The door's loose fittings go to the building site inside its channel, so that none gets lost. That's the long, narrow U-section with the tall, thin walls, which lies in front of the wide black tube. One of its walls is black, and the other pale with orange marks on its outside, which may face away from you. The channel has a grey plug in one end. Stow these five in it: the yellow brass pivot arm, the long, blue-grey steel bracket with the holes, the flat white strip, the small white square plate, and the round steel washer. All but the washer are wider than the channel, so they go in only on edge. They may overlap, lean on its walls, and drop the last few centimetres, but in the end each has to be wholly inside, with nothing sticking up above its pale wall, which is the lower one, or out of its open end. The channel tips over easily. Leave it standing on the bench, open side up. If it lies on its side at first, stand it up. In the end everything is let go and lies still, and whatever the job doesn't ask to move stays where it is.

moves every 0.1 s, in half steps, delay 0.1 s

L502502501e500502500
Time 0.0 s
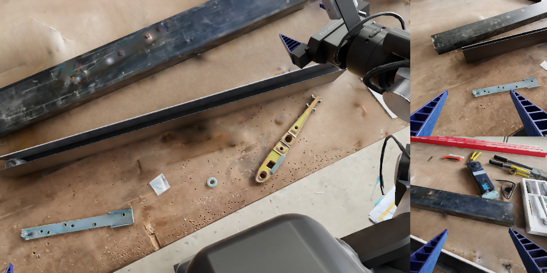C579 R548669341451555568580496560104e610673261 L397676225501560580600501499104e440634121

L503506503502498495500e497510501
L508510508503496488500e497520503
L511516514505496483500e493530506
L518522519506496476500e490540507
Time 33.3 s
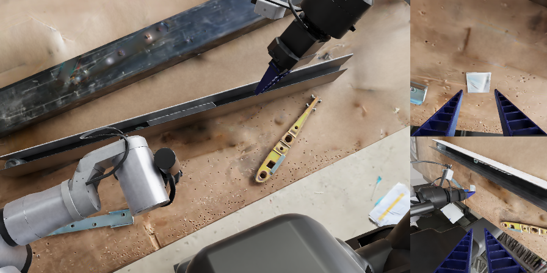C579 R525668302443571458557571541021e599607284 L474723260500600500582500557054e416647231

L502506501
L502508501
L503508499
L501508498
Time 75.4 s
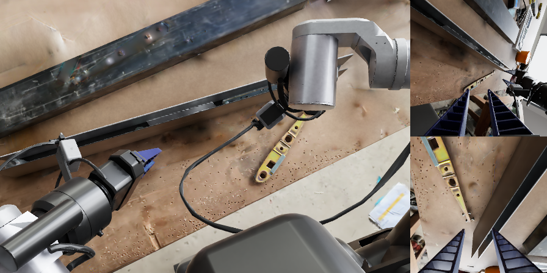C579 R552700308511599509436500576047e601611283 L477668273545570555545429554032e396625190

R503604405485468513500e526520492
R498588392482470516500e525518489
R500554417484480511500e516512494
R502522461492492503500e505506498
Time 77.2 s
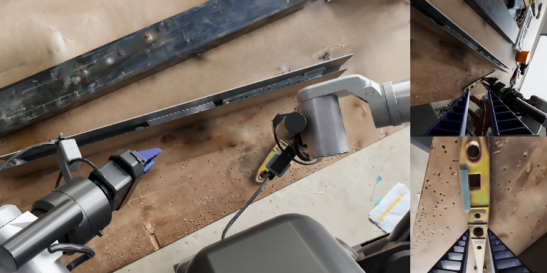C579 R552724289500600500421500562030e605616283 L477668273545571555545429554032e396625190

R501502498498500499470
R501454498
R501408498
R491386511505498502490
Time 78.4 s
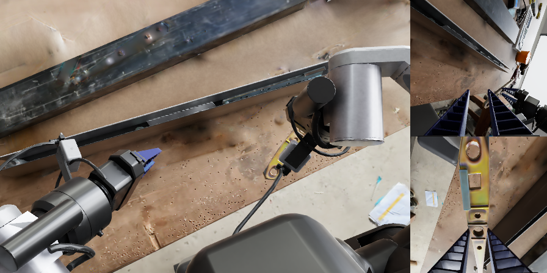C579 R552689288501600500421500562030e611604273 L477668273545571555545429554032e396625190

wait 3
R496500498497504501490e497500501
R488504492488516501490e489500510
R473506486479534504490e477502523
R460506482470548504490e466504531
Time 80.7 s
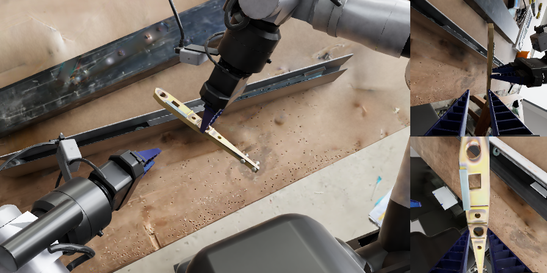C579 R499683288455571445545571554030e577613293 L477668273545571555545429554032e397626193

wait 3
L505504513e500508515
L520514539500498496500e504526550
L541526564e514542587
L558540572e526540610
L565542562500502504500e534528605
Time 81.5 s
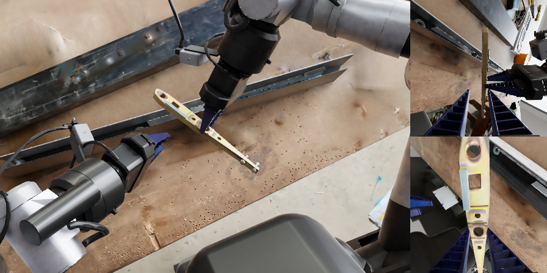C579 R499683288455571445545571554030e577613293 L484673285546569555543428555032e399631204

L546532538499502506500e529514572
L522512514e513502530
L503502503
hold
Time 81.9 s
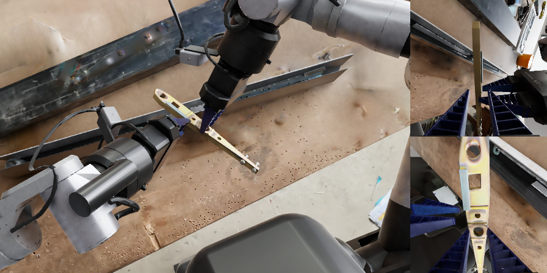C579 R499683288455571445545571554030e577613293 L490678289544571555545430555032e403634216

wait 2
L505508509
L511518514
L514522513
L510520511
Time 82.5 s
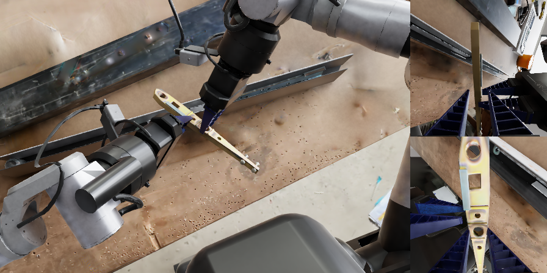C579 R499683288455571445545571554030e577613293 L492680291544571555545429554032e404636217

L506512507498500499468
L504504502498500499468
L502500501500500500483
L504500502501500498489
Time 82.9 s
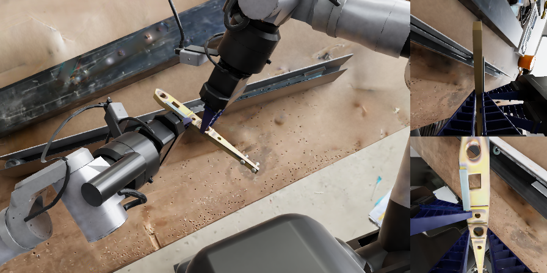C579 R499683288455571445545571554030e577613293 L492682292544571555545430555011e405637219

L504500502501500498489
L504500502500500500489
R502498501502500501518
R501496503501500503518
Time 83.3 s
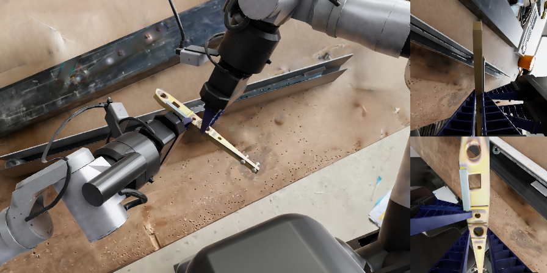C579 R500683288455571445545571554033e577613293 L492682292544571555545430555011e405637219

R505488509500500500515
R514484517
R515482520e509502500
R515482520e512504499
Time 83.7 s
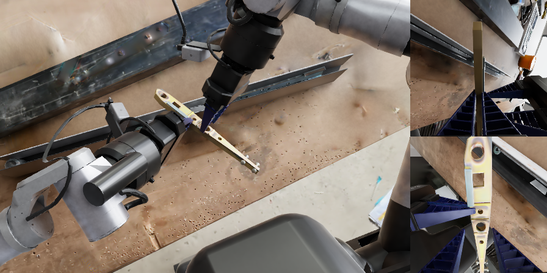C579 R501679289455571445545571554047e578613293 L492682292544571554545430555011e405637219

R515484520
R515484520
R530458540502500501512 L480466476
R546430560502500501512 L461436450
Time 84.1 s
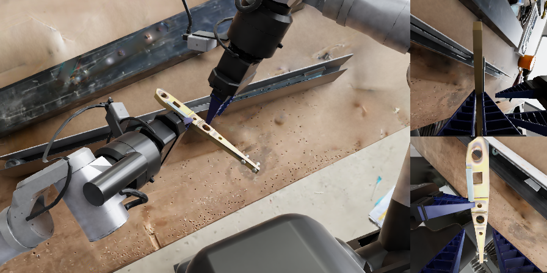C579 R506674293456570444545571554053e579612292 L491680290545572554545430556011e404636217

R528454545504504502507 L470452469
R505490518 L492486492
R503502503
R501502503
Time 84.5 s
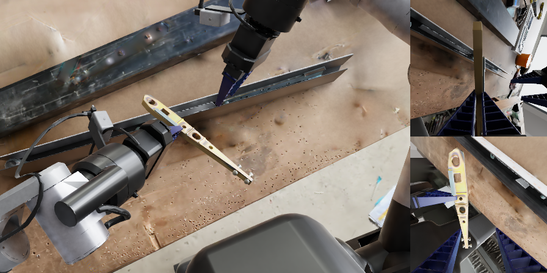C579 R509668299455571446545571554059e579611292 L487674286544571555545430555011e401630211

R501502503
R503502503
R503502503
R501502503
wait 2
L494506504497498501490e500500500
L472516514490490502490e501498503
L441530529482478505490e503494508
L415542539474468508490e507490514
L396550537466462511490e509488519
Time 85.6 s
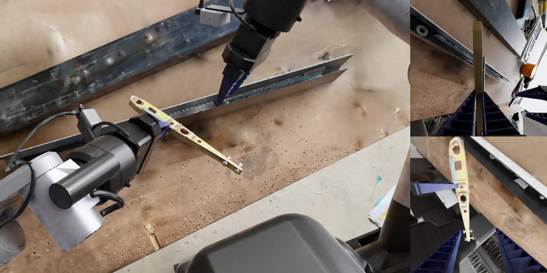C579 R509668299455571446545571554059e579611292 L476680291534579551539439569011e402629213

L380552530462456512490e510486522
L369548518460452511490e511484520
L364542505458450512490e513482521
L370530492458450510490e514480524
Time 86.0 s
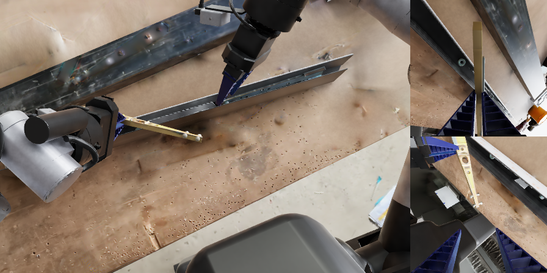C579 R509668299455571446545571554059e579611292 L450690294512594532515466593011e404626217

L381518482461452509490e513478521
L395508475464454506490e513480519
L412498472470460504490e512482516
L429494473476466505490e510486513
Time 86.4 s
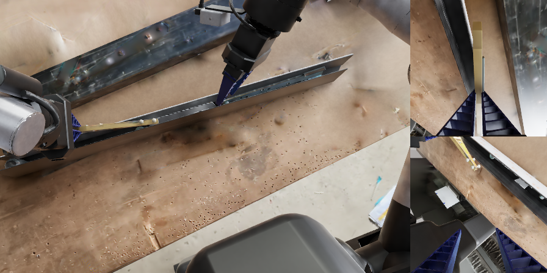C579 R509668299455571446545571554059e579611292 L428692289501600508484492598011e406622220

L451492478481474503490e509488510
L473494486488486501490e506492507
L490498493496494500490e503498503
hold
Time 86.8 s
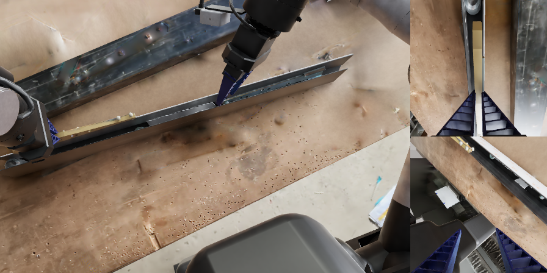C579 R509668299455571446545571554059e579611292 L421691286499600500472500596011e407620222

hold
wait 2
L499512497497500507490
L498524499496500514490
L503530499495502515490
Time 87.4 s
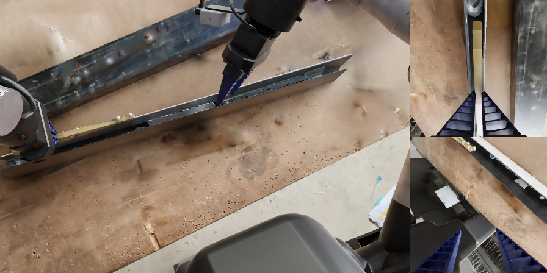C579 R509668299455571446545571554059e579611292 L420694285494600498471500596011e408621223

L503520499497502512490
L503520499495502511490
L497524501496500514490
L498528499495500515490
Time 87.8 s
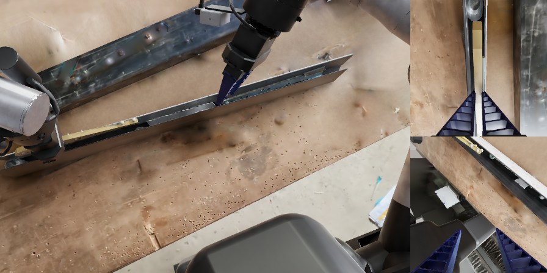C579 R509668299455571446545571554059e579611292 L421699285485599495471500596011e410622226

L498520499497502512490
L503520499495502511490
L498524499495500515490
L501528498495500515490e520498524
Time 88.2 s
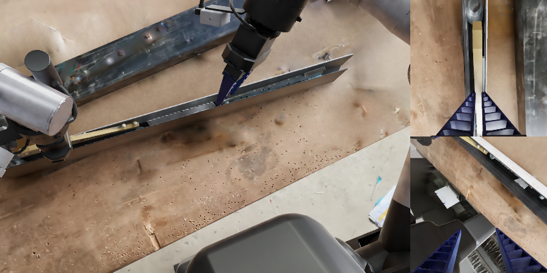C579 R509668299455571446545571554059e579611292 L421704285476597493471500596011e412624230

L498520499497502512490e515494515
L497506501498502505514
L498500499499500502505
hold
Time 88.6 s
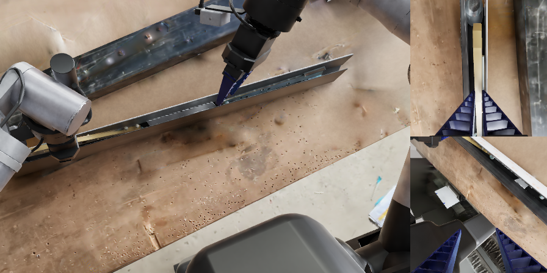C579 R509668299455571446545571554059e579611292 L421706286472596492472500596019e415623232

hold
L496452498
L496404498
L499382506502500501540
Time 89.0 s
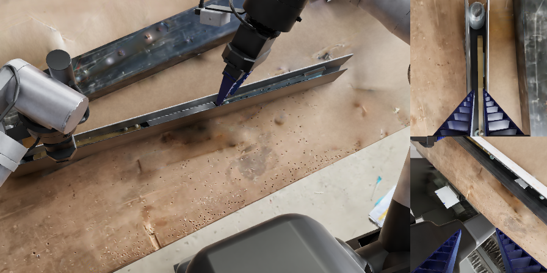C579 R509668299455571446545571554059e579611292 L420696285471595491472501596016e415619232

L501386503502500501540
L501434503502500501530e510454493
L499480502502500501511e506474496
L495500498
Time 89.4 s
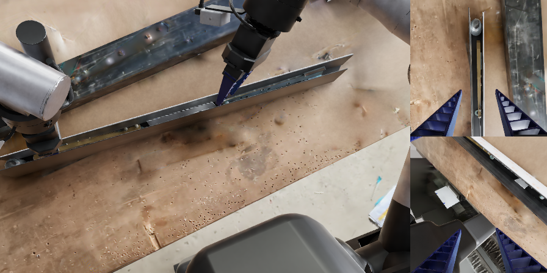C579 R509668299455571446545571554059e579611292 L421682285471595492472500596059e416611230

hold
hold
hold
hold
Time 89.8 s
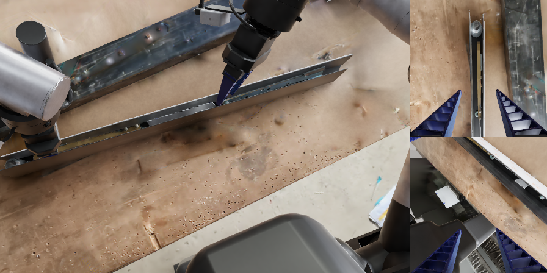C579 R509668299455571446545571554059e579611292 L421682285471595492472500596059e417611230

hold
hold
hold
hold
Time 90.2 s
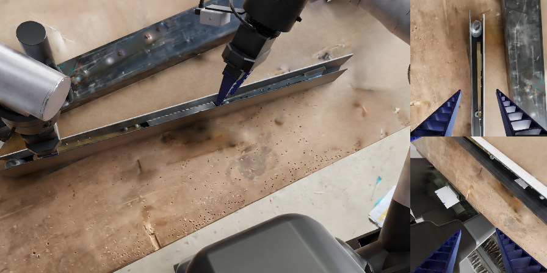C579 R509668299455571446545571554059e579611292 L421682285471595492472500596059e417611230

hold
hold
hold
hold
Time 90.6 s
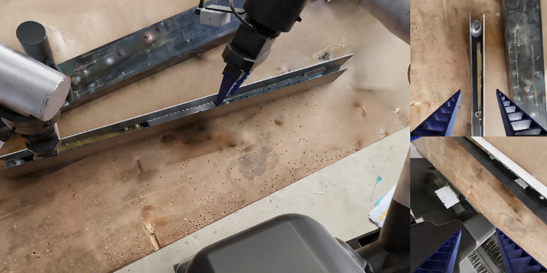C579 R509668299455571446545571554059e579611292 L421682285471595492472500596059e417611230

done
